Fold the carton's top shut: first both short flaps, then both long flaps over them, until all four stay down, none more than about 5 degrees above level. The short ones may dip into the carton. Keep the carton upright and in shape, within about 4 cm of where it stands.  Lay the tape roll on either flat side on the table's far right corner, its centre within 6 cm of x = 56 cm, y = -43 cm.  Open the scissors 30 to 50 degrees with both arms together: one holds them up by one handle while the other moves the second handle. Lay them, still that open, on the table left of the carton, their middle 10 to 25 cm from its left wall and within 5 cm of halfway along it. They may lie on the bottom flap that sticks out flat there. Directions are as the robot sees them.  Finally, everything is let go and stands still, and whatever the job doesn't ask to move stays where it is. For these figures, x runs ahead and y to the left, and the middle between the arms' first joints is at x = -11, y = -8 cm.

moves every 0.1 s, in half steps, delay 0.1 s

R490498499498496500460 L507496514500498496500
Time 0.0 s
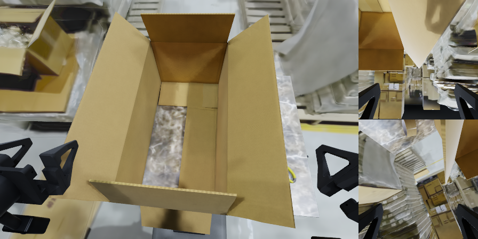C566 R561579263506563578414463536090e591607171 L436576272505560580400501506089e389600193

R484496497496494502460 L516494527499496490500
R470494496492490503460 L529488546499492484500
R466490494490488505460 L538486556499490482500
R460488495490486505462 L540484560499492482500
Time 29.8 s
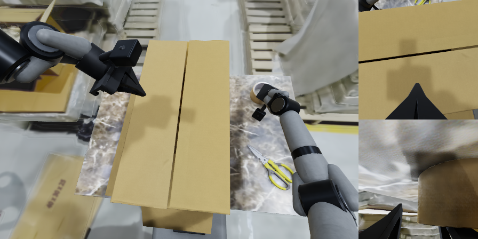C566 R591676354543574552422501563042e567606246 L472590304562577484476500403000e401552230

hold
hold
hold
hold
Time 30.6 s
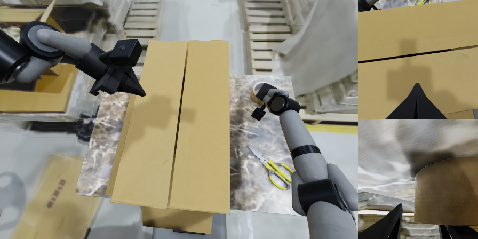C566 R590676354542574552422500563042e566606247 L472590304562577484476500403000e401552230

R500498500498500500460
R500498500500500500474
R500504498500500500487
R500500500500500500487
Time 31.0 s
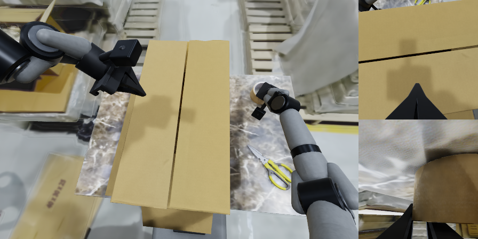C566 R590676355542575552422500563015e566605247 L472590304562577484476500403000e401552230

R500500500500500500487
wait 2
R500490500
R502480498
R520474493498506498490
R535474490498510498490
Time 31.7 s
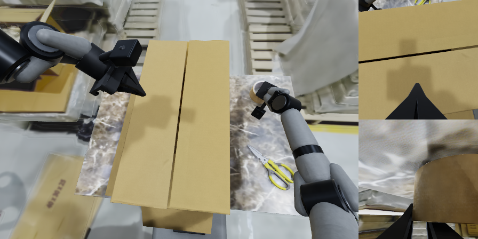C566 R590674355542575552422500563015e568605246 L472590304562577484476500403000e401552230

R539488489498510498490
R534496494500508498490
R528502494500508500490
R520504497
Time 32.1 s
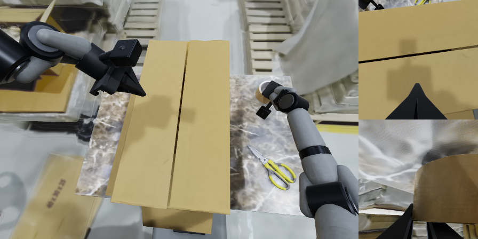C566 R596672353545575548426501567015e569604245 L472590304562577484476500403000e401552230

R510506501
R504508502500502500490
R504508504
R504502506
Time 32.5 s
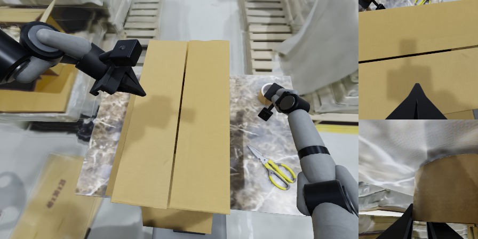C566 R599675351546576546427502569015e568604246 L472590304562577484476500403000e401552230

R500500506
R498500506
R500498506
hold
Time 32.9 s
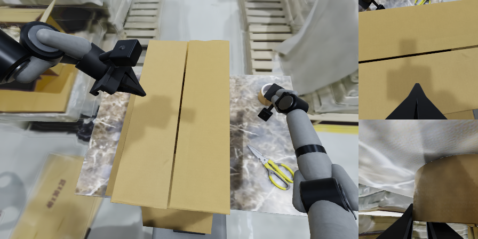C566 R599676352546575547427502569015e566604247 L472590304562577484476500403000e401552230

hold
hold
R500498502502502500521
R500498502502502500521
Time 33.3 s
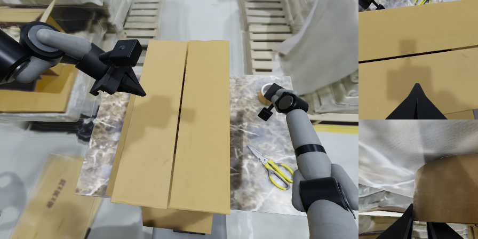C566 R599676352546575547428502569016e566604248 L472590304562577484476500403000e401552230

R500500500500500500517
hold
hold
hold
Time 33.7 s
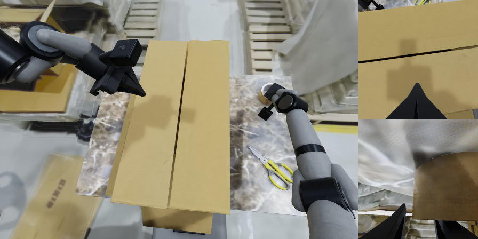C566 R599676352546575547428501569034e567604247 L472590304562577484476500403000e401552230

hold
R498494496
R498484496
R499462488
R501452478
R496450464498504500500
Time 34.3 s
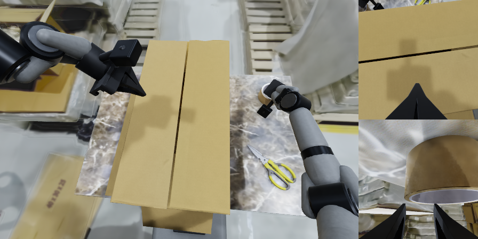C566 R596669353545575549427499569034e572604244 L472590304562577484476500403000e401552230

R493454452496508504500
R494476436497516512500
R497494428495522518500
R503512422494524524500
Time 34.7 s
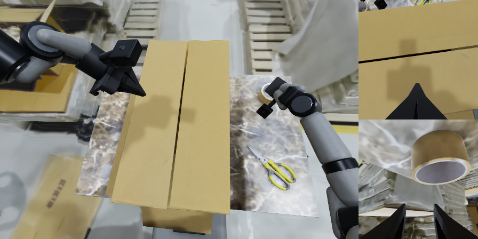C566 R591660344542578545432494573034e583603234 L472590304562577484476500403000e401552230

R507514423496526526500
R507512427496528526500e534514442
R503514426494528526500e529514444
R499518424494526526500
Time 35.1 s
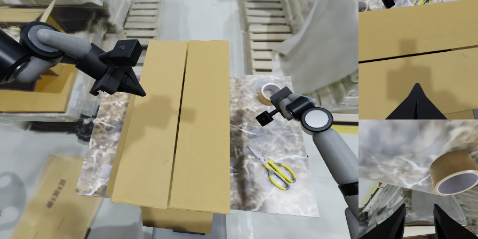C566 R590661330533587537449483584034e590605222 L472590304562577484476500403000e401552230

R499520422494526526500
R501516424494526526500
R501514426494526526500
R499514426496526526500
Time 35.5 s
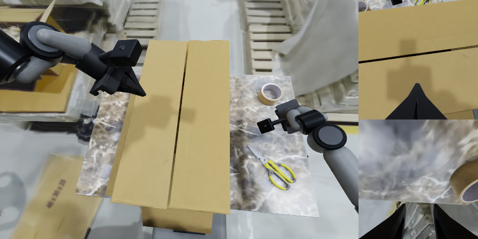C566 R588663316519594530470477593034e596604212 L472590304562577484476500403000e401552230

R497516428496526526500e523482444
R497518426496524526500e521476447
R495524424496524528500
R493528420494524526500
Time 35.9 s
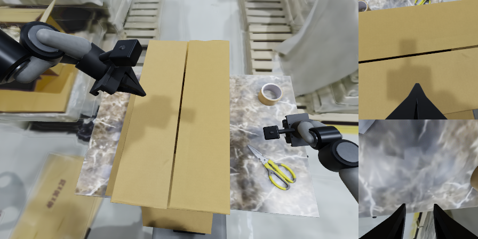C566 R587663304504596527494473596034e600600201 L472590304562577484476500403000e401552230

R493530420492524527500
R484542413490524529500e478588411
R477560397486526537500
R480548407488528537500
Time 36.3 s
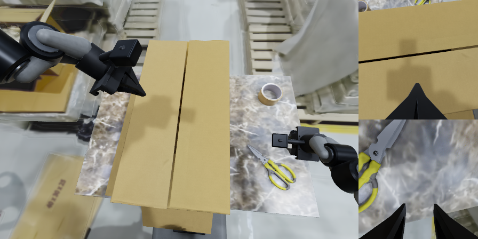C566 R586665291491596527515475596034e600604188 L472590304562577484476500403000e401552230

R487522427494528532500
R488512433498526530500
R487518429496526532500
R485522429494526532500
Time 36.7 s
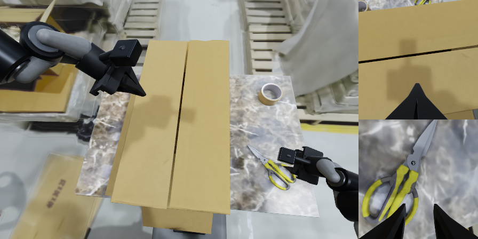C566 R584669277474593527537483592034e591619173 L472590304562577484476500403000e401552230

R490516440496522526500e442546446
R491510454497516520500e449540459
R494508464499514516500
R496504472499512512500
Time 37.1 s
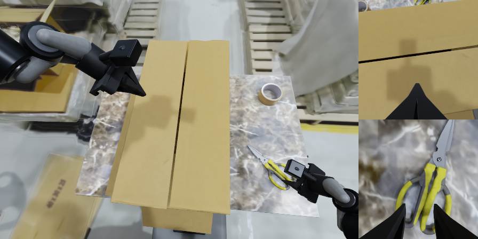C566 R582672266462588530551493586034e581627162 L472590304562577484476500403000e401552230

R492504474499510510500
R493504478499506510500
R495504480499506508500
R497504484498504506500
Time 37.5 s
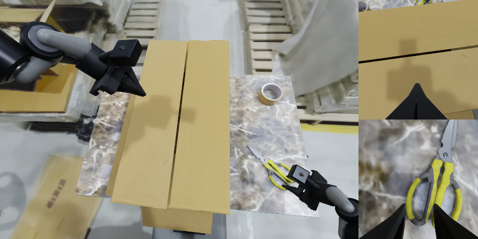C566 R581672262459585532557496582034e576629159 L472590304562577484476500403000e401552230

R497504484498504506500e477514491
R495502484499504508500e475516492
R495502486498506506500
R496500492
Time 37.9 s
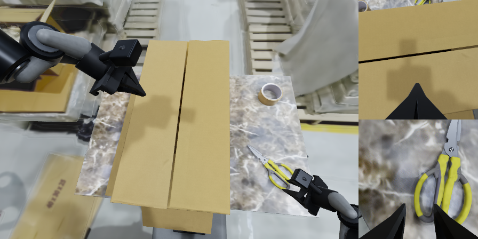C566 R581673259456583533560500580034e572631157 L472590304562577484476500403000e401552230

R496500496
hold
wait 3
R494510500500500500494
R488522503500500500494
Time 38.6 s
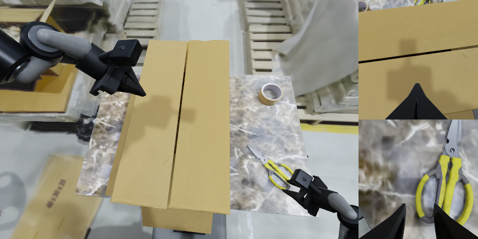C566 R581673259456583533560500580032e572632156 L472590304562577484476500403000e401552230

R486528505
R490528503
R496522504
R498518502e490512503
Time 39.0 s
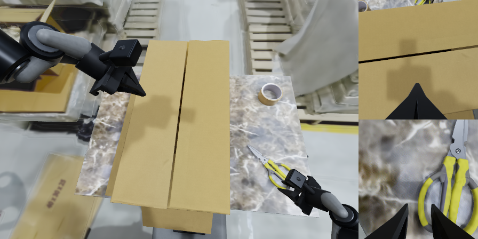C566 R578677259455583533561501579028e571632156 L472590304562577484476500403000e401552230

R502518502e488514505
R500518502
R500514504
R502510502
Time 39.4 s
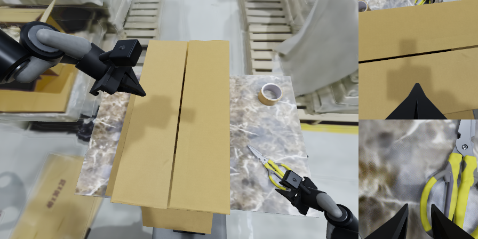C566 R578681259456584532561501579028e570633156 L472590304562577484476500403000e401552230

R504508504
R504508504
R502506504e490510505
R502504504e490510505
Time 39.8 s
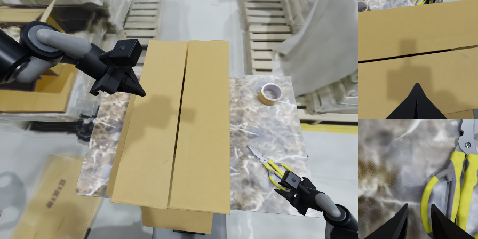C566 R578682258456584532561501579028e570634156 L472590304562577484476500403000e401552230

R498502504
hold
hold
hold
